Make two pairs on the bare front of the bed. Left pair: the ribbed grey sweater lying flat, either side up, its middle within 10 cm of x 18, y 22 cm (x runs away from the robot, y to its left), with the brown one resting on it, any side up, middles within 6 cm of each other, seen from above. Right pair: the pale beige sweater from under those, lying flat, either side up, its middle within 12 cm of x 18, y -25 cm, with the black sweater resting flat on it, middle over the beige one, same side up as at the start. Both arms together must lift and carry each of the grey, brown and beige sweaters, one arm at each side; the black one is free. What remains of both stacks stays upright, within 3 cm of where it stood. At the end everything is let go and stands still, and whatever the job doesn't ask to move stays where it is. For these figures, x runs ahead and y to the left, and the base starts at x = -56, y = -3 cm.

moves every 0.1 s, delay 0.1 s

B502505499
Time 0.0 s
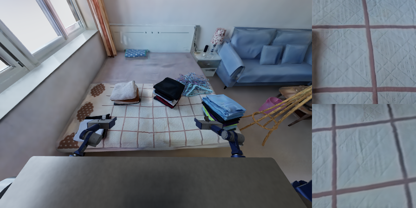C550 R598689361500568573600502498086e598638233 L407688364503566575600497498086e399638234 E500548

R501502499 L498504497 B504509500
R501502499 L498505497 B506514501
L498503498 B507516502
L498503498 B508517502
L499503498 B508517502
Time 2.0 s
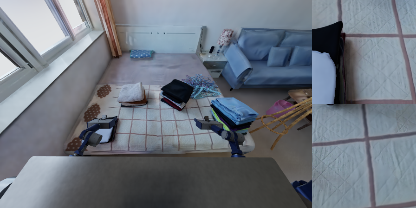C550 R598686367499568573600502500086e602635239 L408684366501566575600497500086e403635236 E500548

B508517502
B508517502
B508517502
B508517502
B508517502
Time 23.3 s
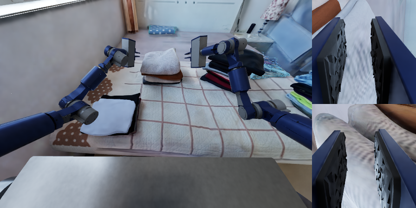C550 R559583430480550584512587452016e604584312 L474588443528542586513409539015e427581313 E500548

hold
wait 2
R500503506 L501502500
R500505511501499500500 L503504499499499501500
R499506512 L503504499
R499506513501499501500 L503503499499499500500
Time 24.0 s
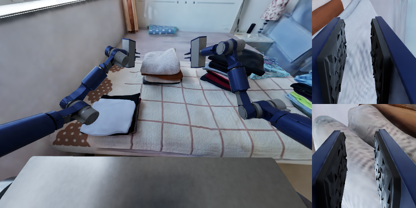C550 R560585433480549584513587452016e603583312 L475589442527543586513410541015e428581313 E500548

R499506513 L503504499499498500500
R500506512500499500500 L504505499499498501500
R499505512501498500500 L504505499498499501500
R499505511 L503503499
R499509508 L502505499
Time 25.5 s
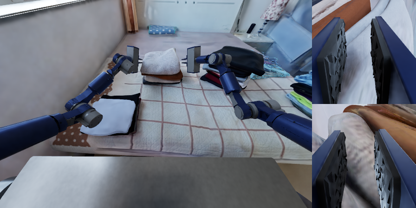C550 R559600443476547585513588455016e600585312 L478600442523546586511411545015e432584311 E500548

R498509500 L501507500
R499508500 L500506500
R497506500 L503503500
R494503500 L506501500
R494501499 L506501500
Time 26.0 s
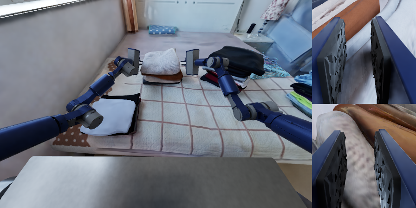C550 R558604443476547585513588455016e599586311 L479604442523546586511411545015e433584311 E500548

R495501499 L506501500
R495501500 L505500500
R496501500 L505500500
R495501500 L505500500
R494501499 L506500500
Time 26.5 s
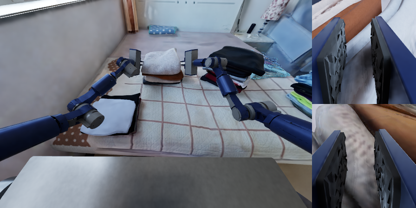C550 R557604444477547585513588455016e598586311 L480604442522547586511412545015e434583311 E500548

R494500499 L506499500
R494501499 L507499500
R493501499 L507499500
R493500499 L508498500
R492500499 L509499500
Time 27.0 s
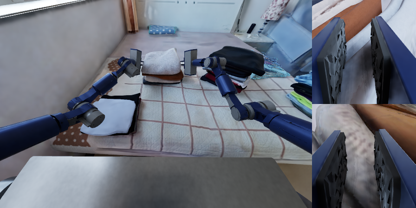C550 R556604444478547586513589455016e597586312 L480604442521547586512412546014e436581311 E500548

R492501499 L509499500
R492501498 L509498499
R493501498 L508498499
R494501498 L507498499
R494500498 L507498499
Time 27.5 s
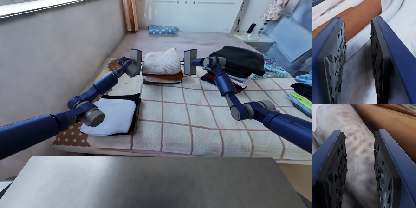C550 R556603444479546586513589456016e597585312 L480605443520547586513412546015e436580311 E500548

R494501498 L507498499
R494501498 L507498499
R493500498 L507498499
R493501498 L507498499
R494501498 L507498499
R494501498 L507498499
R494497498 L507495499
R495494498 L506491498
R495485495 L507482495
R496475492 L509473493
R497478489 L510477490
R498485487 L511483487
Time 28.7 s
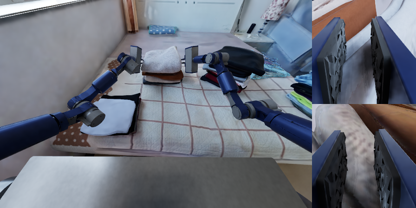C550 R557598442479548585514588454016e598585312 L481599440520548585513413547015e436581311 E500548

R498488486 L511486486
R498489485 L511487486
R498488486 L510486486
R498488486 L510486486
R498488485 L511486486
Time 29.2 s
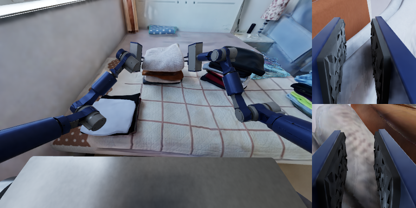C550 R559591435479548585514588454016e602587311 L483592433520548585513412547015e437585310 E500548

R498488485 L511486486
R496493491 L509491492
R494498497 L507496498
R494499499 L506497499
R494499499 L507497499
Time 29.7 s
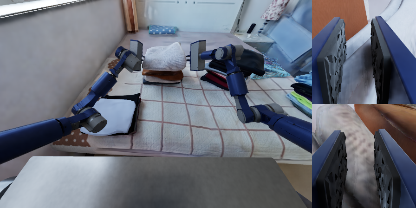C550 R560588431480548585513588454016e605588310 L484589429520548585513412546015e437586309 E500548

R493499498 L507497499
R493498498 L507497499
R494499498 L506497499
R494499498 L506497499
R494499499 L507497499
R493499499 L507498499
R495499493 L508498494
R497500487 L510498488
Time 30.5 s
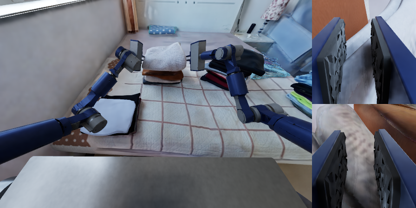C550 R560588430480548585513588454016e605589310 L485589428520548585513412546015e438587308 E500548

R497501485 L510499487
R497501485 L510500487
R497501485500499501500 L510500486
R498501485 L510499486
R498501485 L510499487501502499500
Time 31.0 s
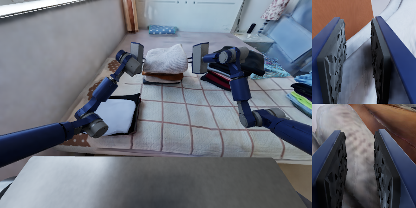C550 R562588422480548586513588454016e609593307 L487589421520548586513412546015e438592306 E500548

R497501486 L510500487
R496501490 L509499491
R496501490501499501500 L509499491
R497501486 L510499488
R497501485 L510500487
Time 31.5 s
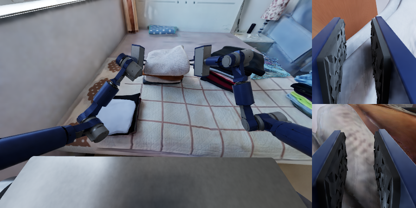C550 R564589417481547586512588455016e612597305 L488590417520548586514412546015e439596304 E500548

R497501485 L510500486
R497501485 L510499486501502498500
R497501485 L510499487501502498500
R497501485500499501500 L510500487
R497501485 L510500486
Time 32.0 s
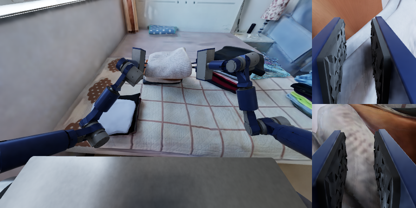C550 R566590409481547586512588455016e616600302 L490591409520547586514412545015e440601300 E500548

R496501490 L509499491
R496501490 L509499491
R497501486 L509499488
R497501485501499501500 L510499486500502498500
R497501485 L510499486500503498500
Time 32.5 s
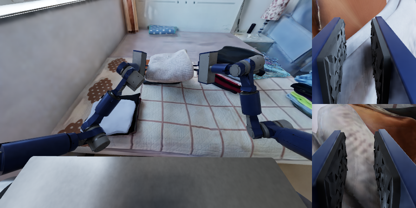C550 R568590403482546587511589455016e619603299 L492591403521547586514412545015e441604298 E500548

R497501485 L510500487
R497501485 L510500487
R497501485 L510500486
R497501485 L510500486
R496501490 L509499491
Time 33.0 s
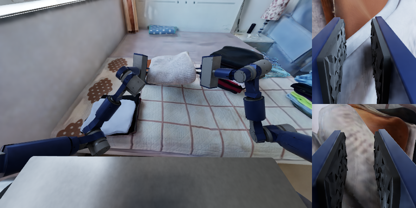C550 R570591397482546587511589455016e622605296 L494592397522547586514412545015e442607295 E500548

R496501490 L509499491501502499500
R496501486501499501500 L509499488
R497501485 L510500487
R497501485 L510500486
R497501485 L510500486
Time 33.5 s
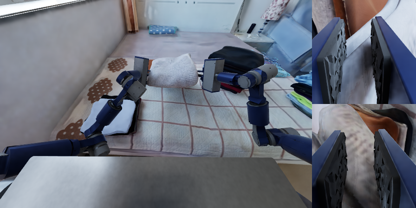C550 R571592390483545587511589456016e625607293 L496593391522547586515412544015e443609293 E500548

R497501485 L510500486
R497501485 L510500486
R497501485 L510500487501502498500
R496501489 L509499491
R495502489500499501500 L508499491
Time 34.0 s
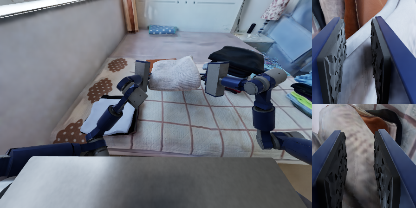C550 R573593384483545588511589456016e629609290 L498594385522546586514411544015e444612289 E500548

R496502486 L509500488
R497502485 L510501486
R497502485 L510501486e508507488
R497502485 L510500487501502499500e510507486
R497502485501499500500 L510501487501502498500
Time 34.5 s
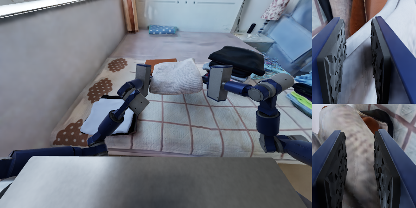C550 R575594377484545588511589456016e631610287 L499595379522546586515411543015e446615286 E500548

R497503485 L510501486500502498500
R497503486 L510501486
R496505487 L510503488
R496508488 L510507490e507509483
R496510488 L509509490501502499500e508510480
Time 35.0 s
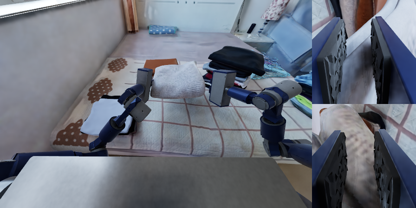C550 R577596371485544588510590457016e635611283 L501597373523545586515411543015e447618281 E500548

R496510488 L509508490501503498500
R496509489e511501489 L509508490
R495510489e511500489 L509508490
R496510488 L509508490e508507482
R495506491 L508505493e511505481
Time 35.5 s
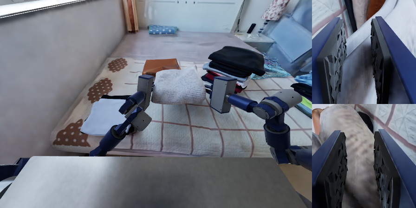C550 R578601366485544588510590457016e639613277 L502602368524545586515411542015e448622274 E500548

R495508493 L508506494
R495510493 L508509494
R495512492 L508511493
R495512492 L508510493e505506482
R495512492 L508511493e507505479
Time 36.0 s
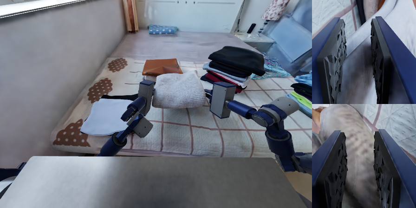C550 R579606363485545588511589457016e642615271 L503607365524545586515411542015e448625267 E500548

R495512492 L508511493
R495512492500499501500 L508511493
R495512492e509499488 L508511493
R494507494e510496493 L507506495e507502483
R495507494 L507506495e510501481
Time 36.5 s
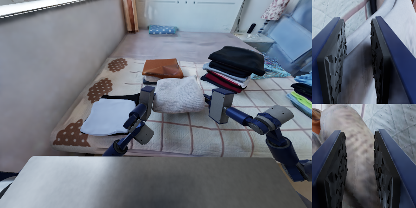C550 R580614360486545588510589456016e645616263 L504613362524544586515410542015e449628259 E500548

R495510493 L508510494
R495512492 L508512494
R496511492 L507511494
R496511492 L507511493e504502481
R495512492 L507511493e507501478
